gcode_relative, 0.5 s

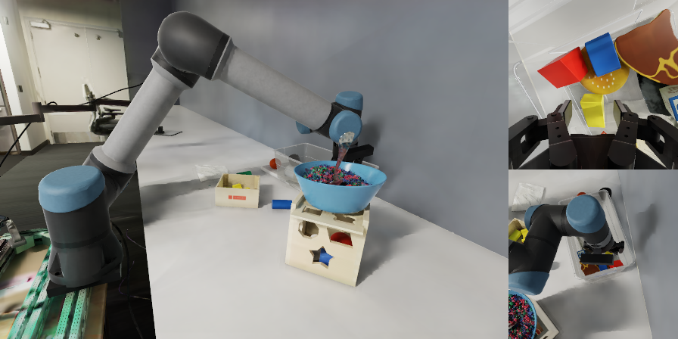R 771 -28 60, 25 16 -96, -95 21 -22, 50. Camera 124 -618 355, 43 85 -32, 90 -44 5

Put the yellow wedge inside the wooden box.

G91 G1 X1.8 Y1.1 Z-5.6 A0.3 B0.5 C0.0 S9.8
